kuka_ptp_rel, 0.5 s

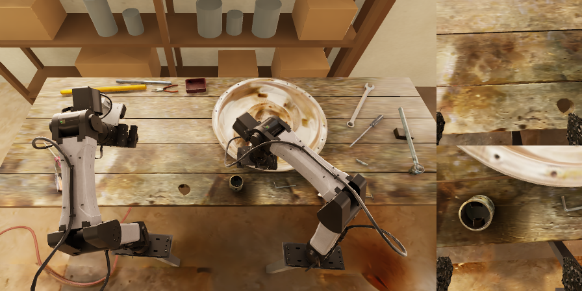R joints 44 103 102 -84 4 44, 257 -80 186, 10 -1 -99, -1 -100 0, 83. L joints 13 78 98 -84 6 11, 273 359 297, 44 0 -90, 1 -100 0, 94. Camera -114 27 930, 51 3 -86, 6 -100 0

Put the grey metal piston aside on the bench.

R: PTP_REL {A1 2.38, A2 5.08, A3 2.51, A4 1.13, A5 -1.76, A6 2.35}
R: GRIP(82.9)
